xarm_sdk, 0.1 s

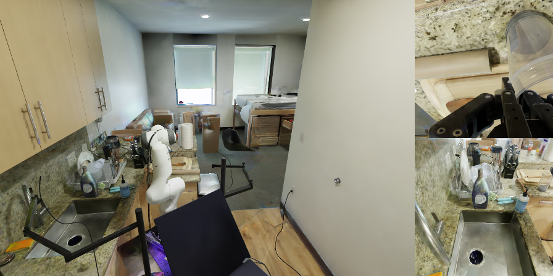R 548 -301 301, 27 -35 -90, 76 65 -2, 8. Camera -927 480 1156, 70 -62 -34, -66 -75 0
arm.set_servo_cartesian([548.3, -300.5, 300.6, -178.6, 26.4, 131.2])
arm.set_gripper_position(78)

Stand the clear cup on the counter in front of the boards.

arm.set_servo_cartesian([549.5, -305.1, 300.6, -179.7, 27.0, 130.2])
arm.set_gripper_position(0)
